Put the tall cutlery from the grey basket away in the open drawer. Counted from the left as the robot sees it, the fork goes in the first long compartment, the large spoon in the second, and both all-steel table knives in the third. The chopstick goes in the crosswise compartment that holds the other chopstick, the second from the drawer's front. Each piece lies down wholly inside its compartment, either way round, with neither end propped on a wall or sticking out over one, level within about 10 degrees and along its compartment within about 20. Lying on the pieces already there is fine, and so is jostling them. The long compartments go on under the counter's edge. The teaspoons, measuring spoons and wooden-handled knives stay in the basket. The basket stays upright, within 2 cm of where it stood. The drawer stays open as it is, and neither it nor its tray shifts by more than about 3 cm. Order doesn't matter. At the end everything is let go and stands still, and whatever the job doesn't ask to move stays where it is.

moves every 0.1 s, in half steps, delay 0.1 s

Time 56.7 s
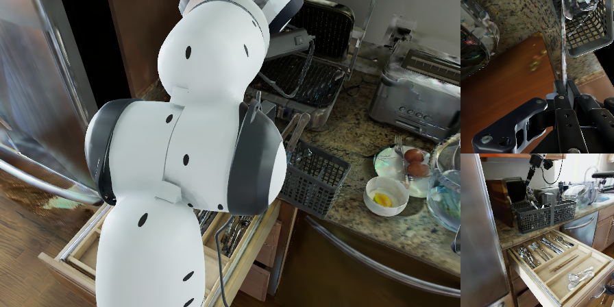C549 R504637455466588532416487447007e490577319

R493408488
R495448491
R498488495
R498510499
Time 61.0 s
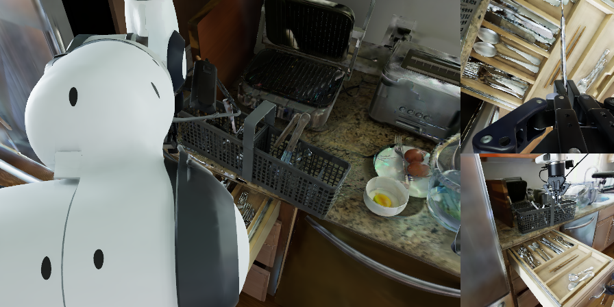C549 R471663391505600494503494400007e478560281

R493540477502478492494
R498546472499470488494
R496538480499482493494
R494538484501480494494
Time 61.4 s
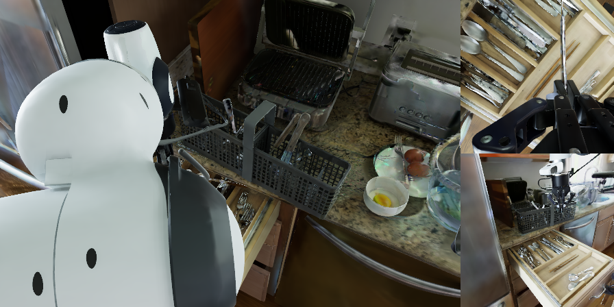C549 R469673385513599496519493402007e477560279

R502544481500468491494
R496566471502464487494
R497564474502466487494
R504556482501466489494
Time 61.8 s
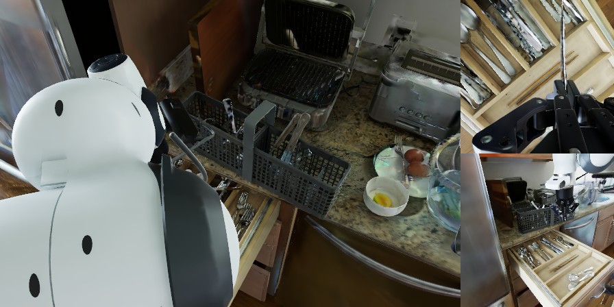C549 R469684380522598500543490410007e477560280

R502560483501464489494
R500564482503464490494
R500562482503464490494
R502560486501464489494
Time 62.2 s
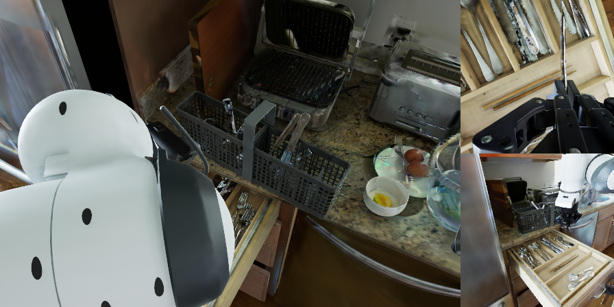C549 R469696376529596507565486426007e476560283

R502560486501466489494
R502562487503466490494
R504562487503464490494
R513564506509472491494
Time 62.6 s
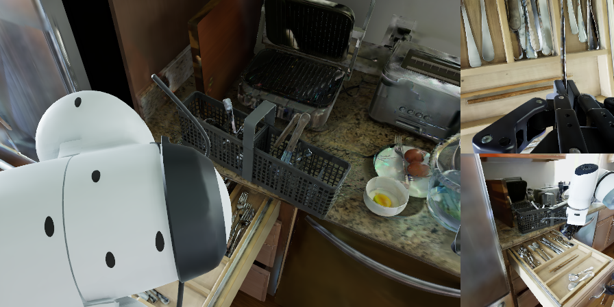C549 R469709372533593516582480446007e476562291

R518564527514480494494
R518548531512486494494
R519540538512494497494
R520534550517496497494
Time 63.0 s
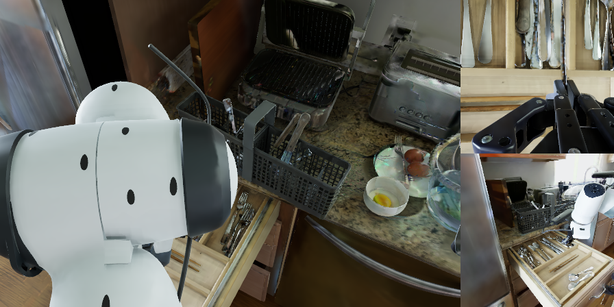C549 R472720377535590528587481454007e477567304

R524538547517496497494
R521540539514498498494
R515530538514498498494
R516528532512498499494
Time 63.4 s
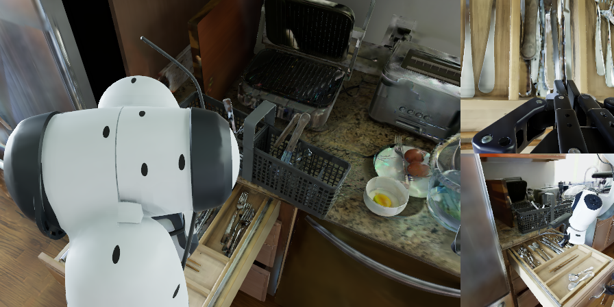C549 R476727385535585538587485454007e477572313

R514526527507500499494
R507512517
R506512512503500499494
R505514509503500499494
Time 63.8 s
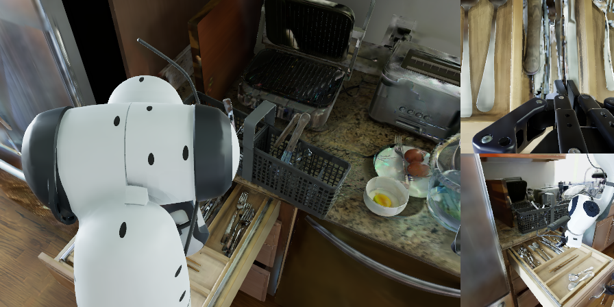C549 R478731389535584541588486454007e477576318

R506518510504500497494
R506516510
R505514509
R505514509503500499494
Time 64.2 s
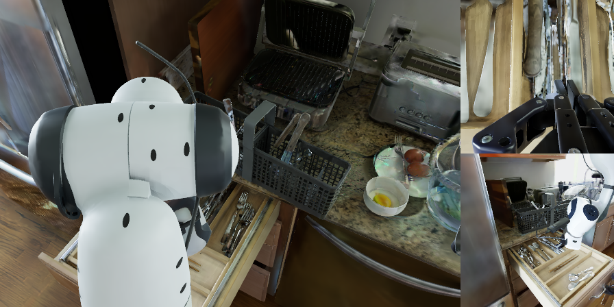C549 R479734390536583543588486454007e477578321

R506514510
R504508506
R502502505
R504500502
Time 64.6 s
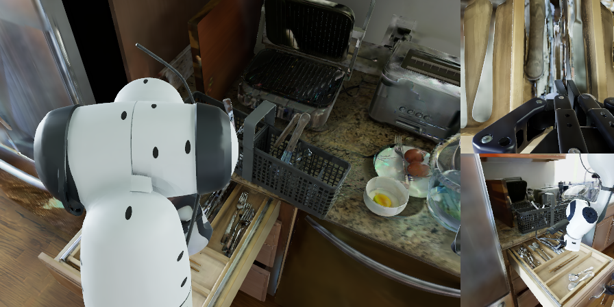C549 R479736391536583543588486454007e477579323

hold
hold
hold
hold
R500500500501500498515
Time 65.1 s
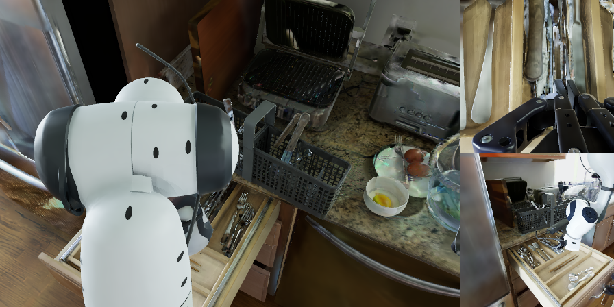C549 R479735391536582543587486454007e477579323

R500500500501500498515
R498498499500500500514
R498496499500500500505
R502450501505508504500
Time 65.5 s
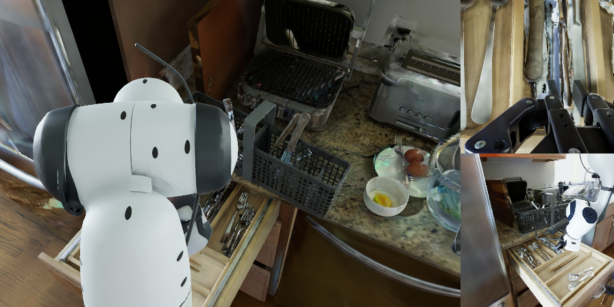C549 R479735391537582544587486454022e477577319

R502404501506516510500
R503394504509524513517
R506424505511530514517
R505460513511532514513
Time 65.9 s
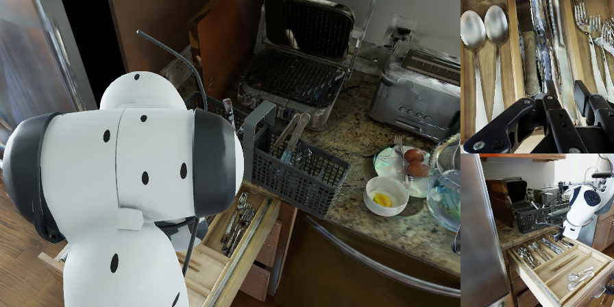C549 R480717393537582544579498438034e478569308

R503462517512532517500
R506458516512530517500
R506458514512530517500
R505462513513530515500
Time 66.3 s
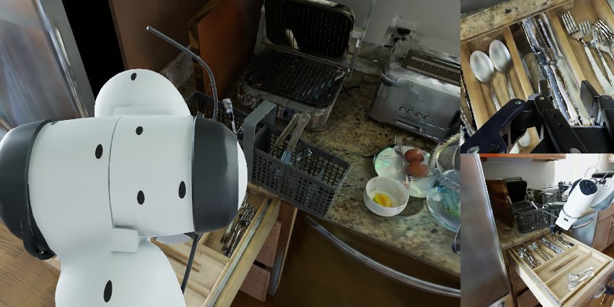C549 R481708397537582543561514422038e479566303

R502462514513530515500
R504460515513532515500
R506458516510532516500
R506460516510530516500
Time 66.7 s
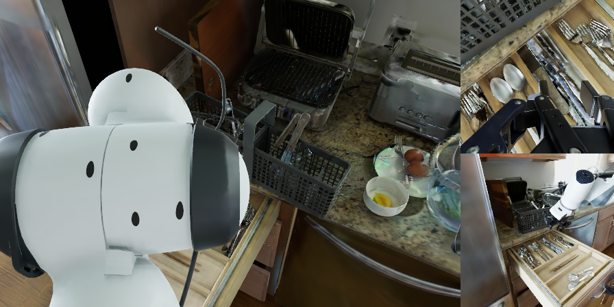C549 R482700401537583542538528412038e479564298

R504462515513530515500
R504462515513532515500
R504460515513532515500
R505458518511530514500
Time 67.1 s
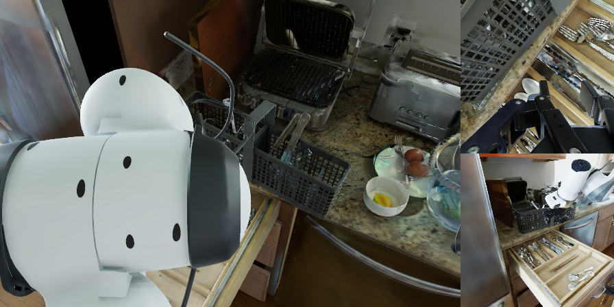C549 R483691405537583542512540409038e479563294

R506460516513530515500
R504462515512532517500
R504460515513530515500
R504460515511530514500
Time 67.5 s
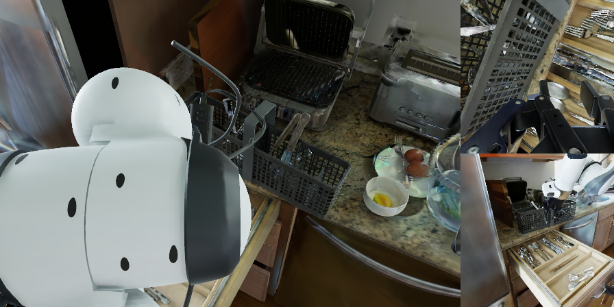C549 R484683409537583541486549414038e479562290

R504460515511532514500
R503462517512532517500
R503460517512530517500
R506464516513530515500
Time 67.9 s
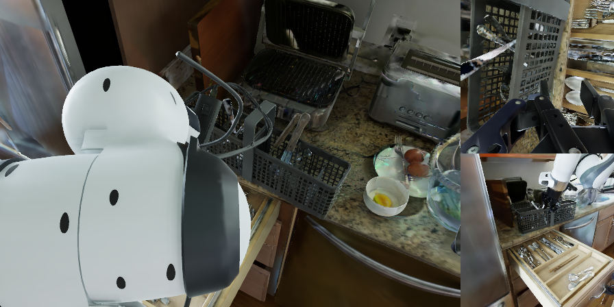C549 R485674413536584541460553425038e479561288

R507462517513532515500
R508466520513530515500
R507466521510530516500
R509468522513532515500
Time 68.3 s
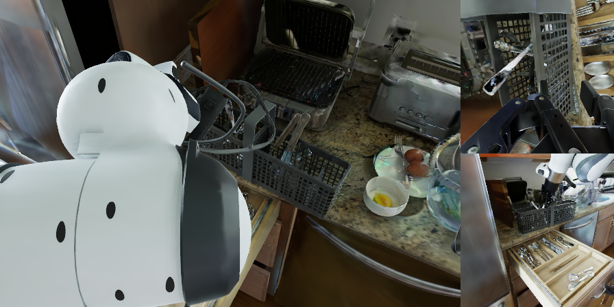C549 R487666417536584540438554443038e479561287

R508470524513532515500
R510474525513530515500
R513476528512530517500
R516480532513530515500
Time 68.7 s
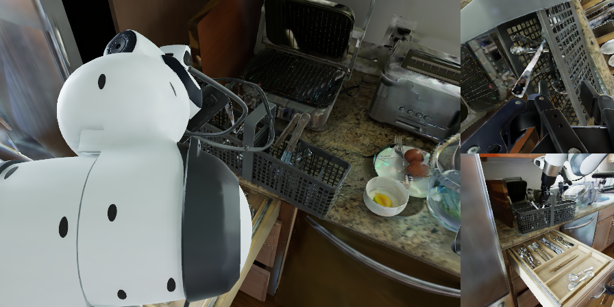C549 R490660423535584541420550466038e479561288

R517484535511530514500
R523490540513532515500
R526492543513532515500
R526502543512528512500
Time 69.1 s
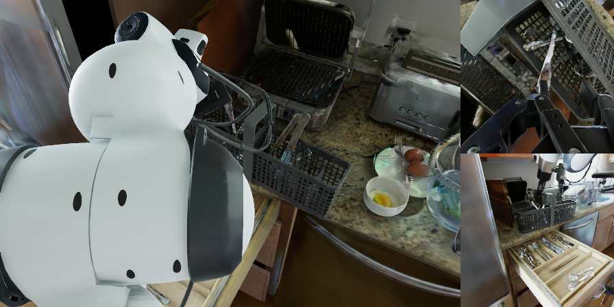C549 R495657431535584541410542491038e480563293

R519504538511524510500
R516502527509520509500
R511506519508514506500
R509512513506510505500
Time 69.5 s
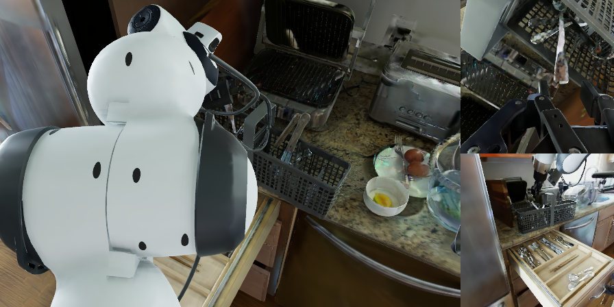C549 R498658437536584541407536508038e481565299

R507516512505508504500
R508510511503508504500
R506508510503508504500
R505510509503508504500
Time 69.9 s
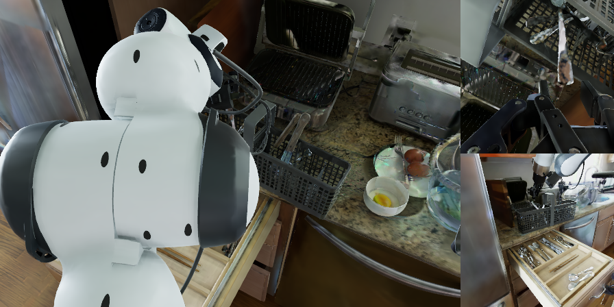C549 R500661439536584541407533515038e481566302

R506510510503508504500
R505506507503504504500
R503502504
hold
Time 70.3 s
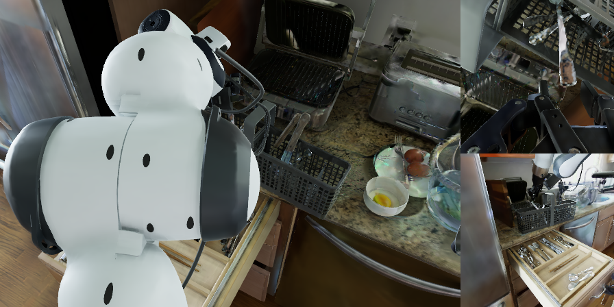C549 R501662440536584541407531519038e482567304

hold
hold
R498518504504498491500
R498534508507494486500
R497540510510494485500
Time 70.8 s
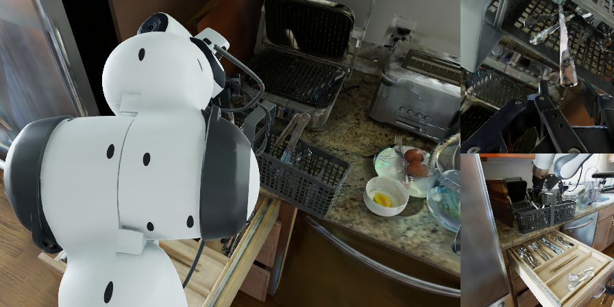C549 R500665441539581544408535517038e481567305

R503520508506498492500
R505508507504500495500
R505510507
R507516508502500496500
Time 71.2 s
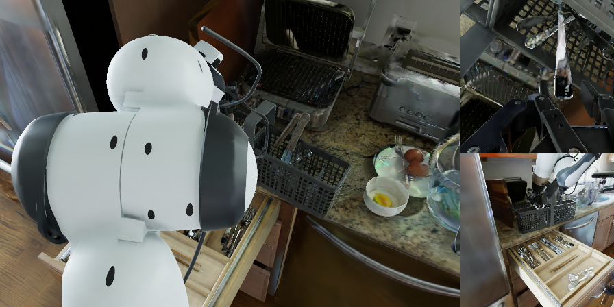C549 R501669442542578546409538517038e481569308

R505512509
R501506507
R504506506
R507510508
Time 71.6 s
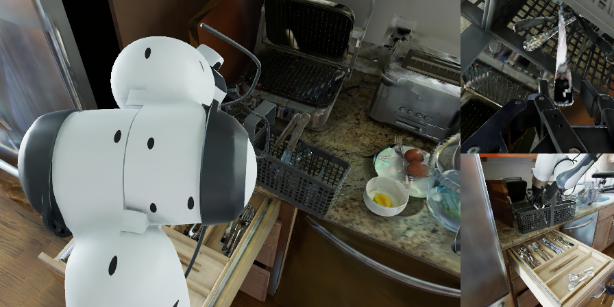C549 R502671443543577547410540517038e481570310

R505508507
R504504506503498499462
R501500503501498498462
R503502499500500500466
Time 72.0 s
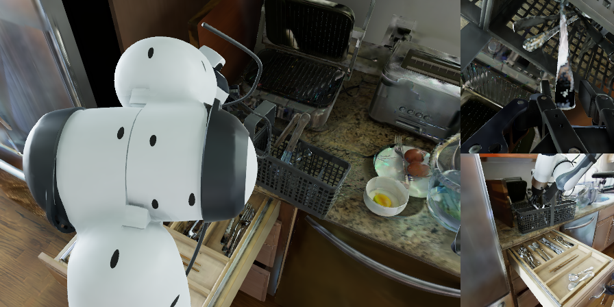C549 R503673444543577548410540516025e482570311

R500500500500502500476
R500500500500500500480
R500500500500500500480
R502500501500500500480
R494468508
R485438517
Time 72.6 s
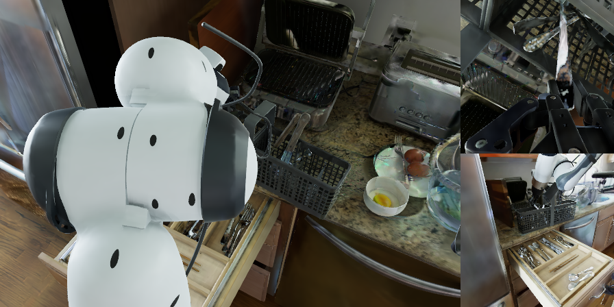C549 R502671445542577548410539517020e481570310

R478418518
R480426515
R481430516
R481426516
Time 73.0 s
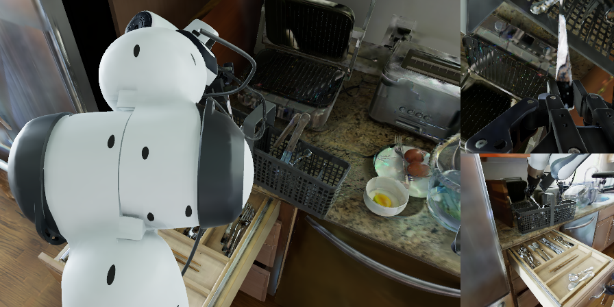C549 R498655449542577548410540517020e480568307

R482420509
R484416506
R490410497
R492408489
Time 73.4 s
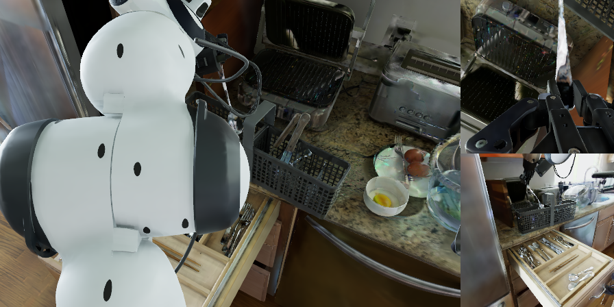C549 R495636451543577548410540517020e479567303

R498446490
R499486497
R498512504
R501502503
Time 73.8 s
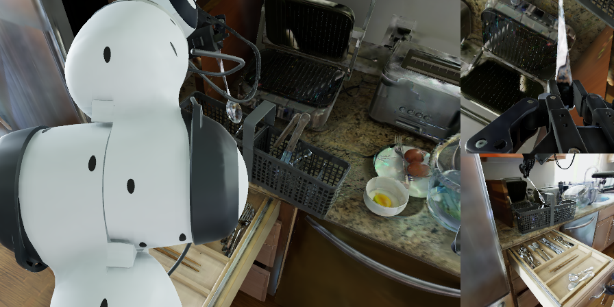C549 R494630450542577547410539516020e479565301

R503494499
hold
hold
hold
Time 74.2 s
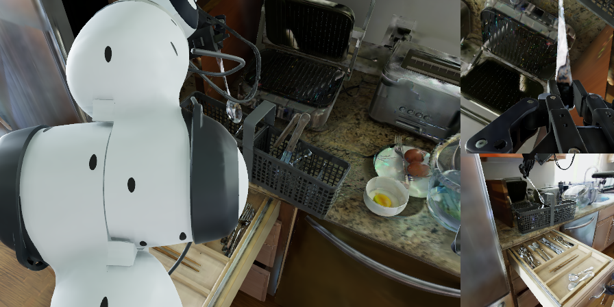C549 R495630450543577547410540517020e479565299

hold
R480502477497492496490
R460506454495484493490
R449506440495482493490
R472504462495488496490
R474512467495484493490
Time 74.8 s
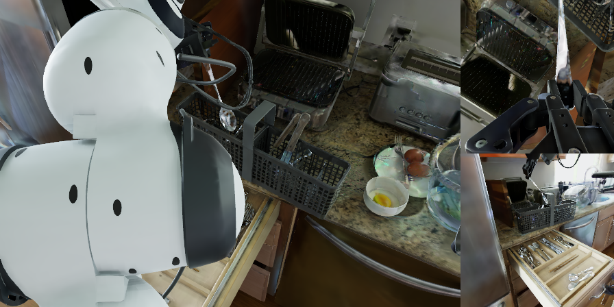C549 R486630440541577549411545505020e478562292

R464518460490478489490
R459516451491480491490
R464516454488478488490
R467528458484474481490
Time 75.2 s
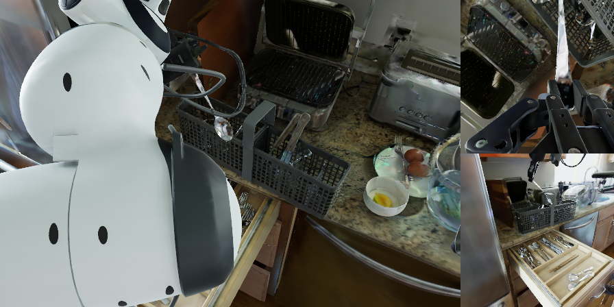C549 R479634432540577550416552487020e477561285

R464538456484474481490
R467532458484472481490
R475532464483472481490
R474534467483474481490
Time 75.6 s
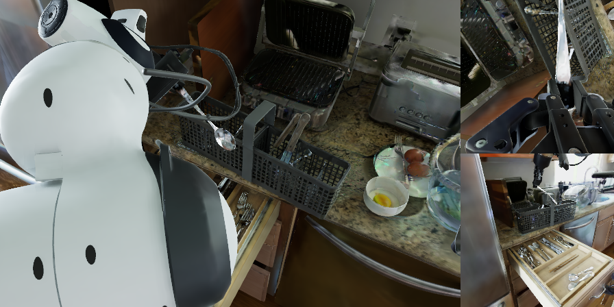C549 R472642423541577548430561463020e476560281

R474536467483474481490
R475534468483474481490
R478536467484474479490
R477536469484474479490
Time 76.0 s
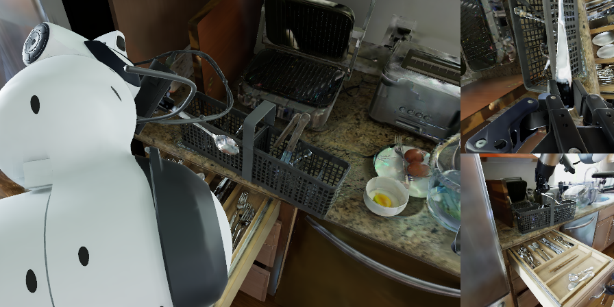C549 R466650416544577547450564442020e475560280

R477538469483472481490
R479536470484472483490
R478538472484472483490
R478540472484470483490
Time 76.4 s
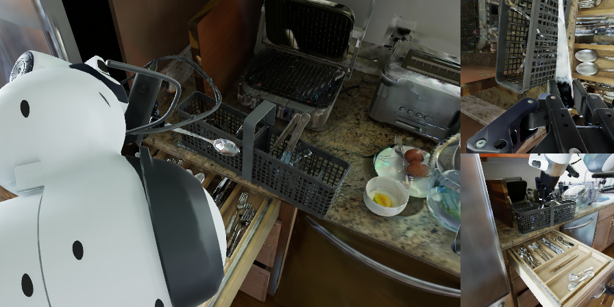C549 R461658409545577546473561425020e475560279

R480544473484470483490
R481544475485470486490
R481546475485470486490
R483546476485470486490
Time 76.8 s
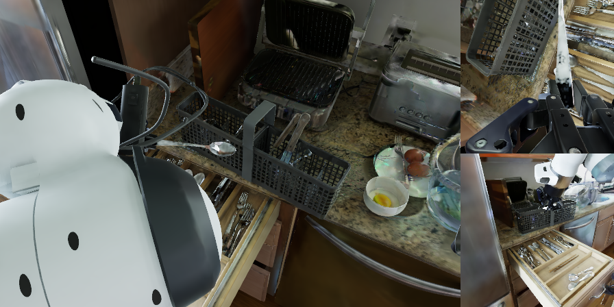C549 R457668403543577547499552415020e474560280

R483550476484468488490
R484550479483468490490
R486552478484468492490
R488552479484468492490
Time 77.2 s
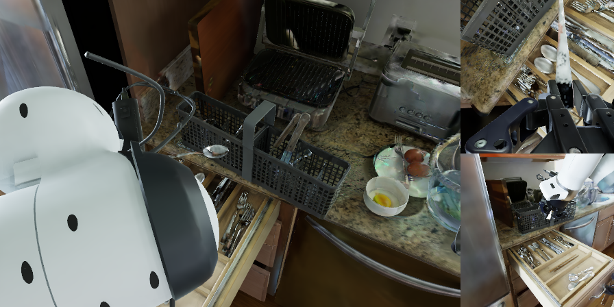C549 R453678398539579547525540412020e474560282

R490554480483466494490
R489554481483466494490
R491556482483468494490
R493556483482468496490
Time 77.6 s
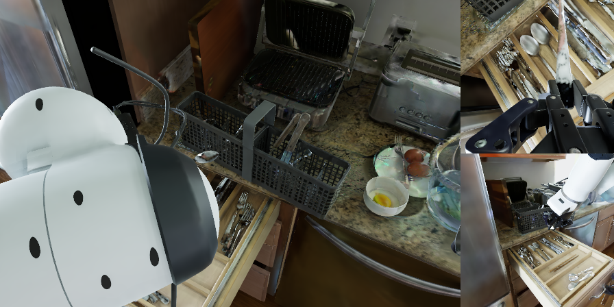C549 R451690392532583545549526417020e474561286

R492556485484466497490
R494556484484466497490
R493558481482468496490
R490554484481468498490
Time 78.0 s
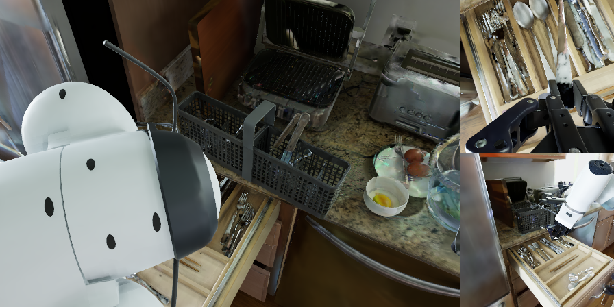C549 R449702388524588541570514429020e473563293

R492554485484466497490
R494556484484466497490
R502562501487470494490
R507566519491474491490
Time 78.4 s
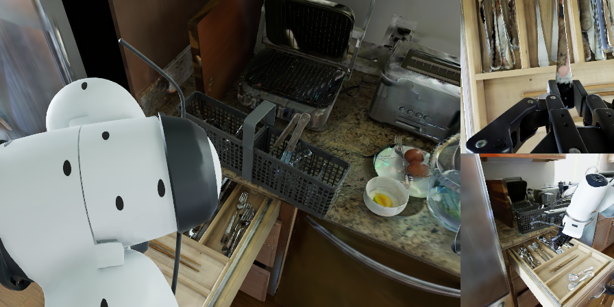C549 R449714384518592535585503448020e473567302

R507546521496484494490
R514534531503496495490
R524526547511498492490
R523536549511498492490
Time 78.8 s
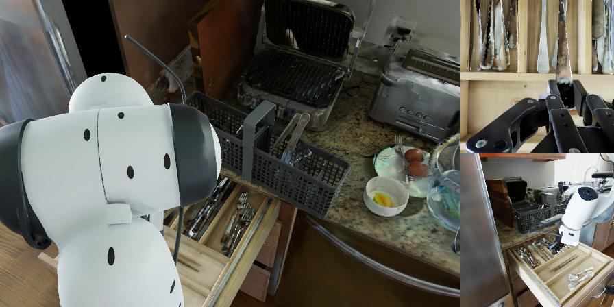C549 R452722391521590538589498454020e473572313

R516542541508500493490
R514530536508500493490
R509524531507500495490
R511524523506500496490
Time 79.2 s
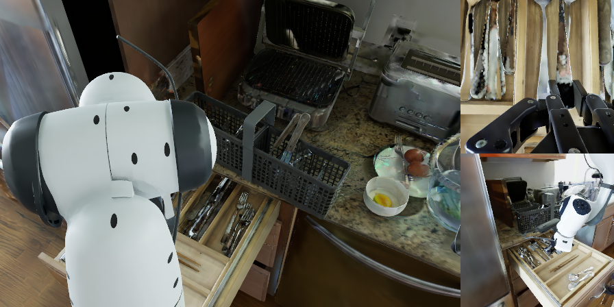C549 R456730398525587542589496454020e471578321

R507520517
R502518510
R501516507503500499490
R503514508
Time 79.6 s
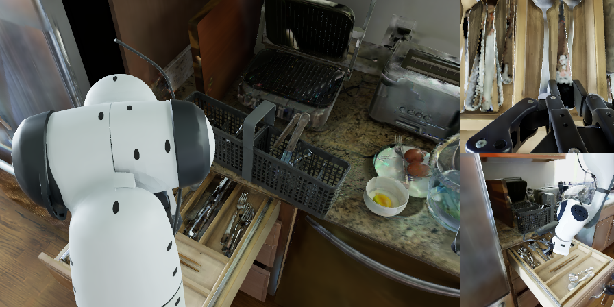C549 R457734400527586544589496454020e471581324

R501516507503500499490
R503516508
R503516508503500499490
R502508505
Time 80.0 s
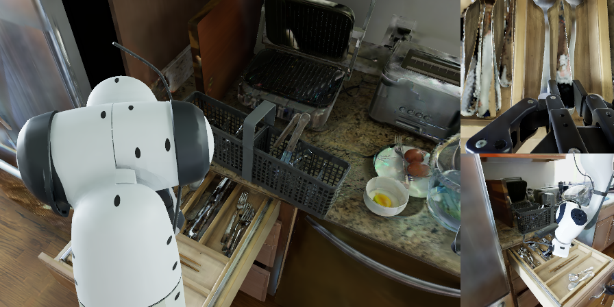C549 R458737401527585545589496455020e470583326

R498502504
R499500502
hold
hold
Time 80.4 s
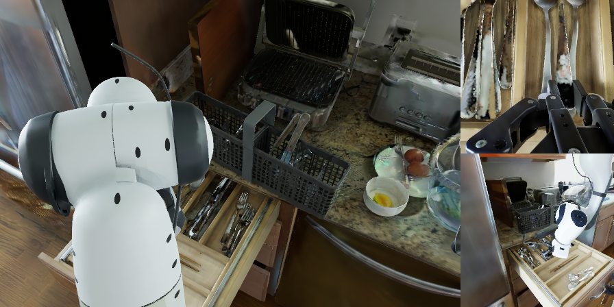C549 R457737401527585546589496455020e470584327

hold
R500500500501502498515
R500500500500502500515
R498498499500500500515
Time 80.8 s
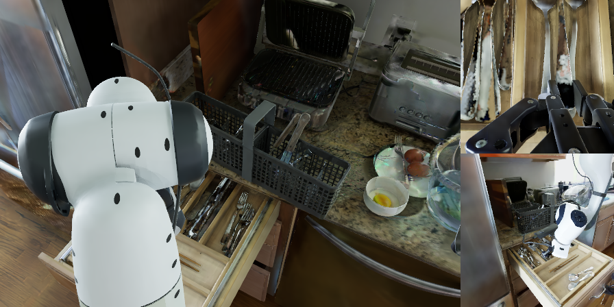C549 R457737401528584546589496454028e470583326

R501496498500500500507
R503454499
R501414498
R504392491503500499540
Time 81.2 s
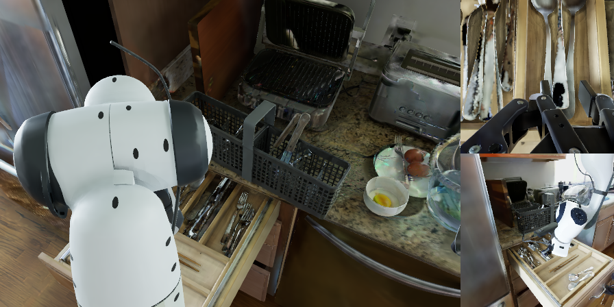C549 R457728402527584547589497454035e471579321

R510404483503500499540
R515414478505502498540
R515408478509502500540
R515406474510502498531
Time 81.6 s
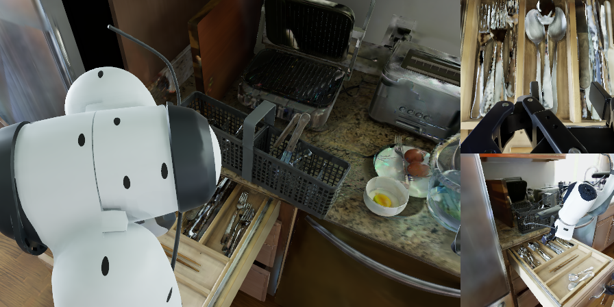C549 R459707399528581551588499453065e474568304

R517408475510502498522
R511448486505500498513
R504488491
R500514500
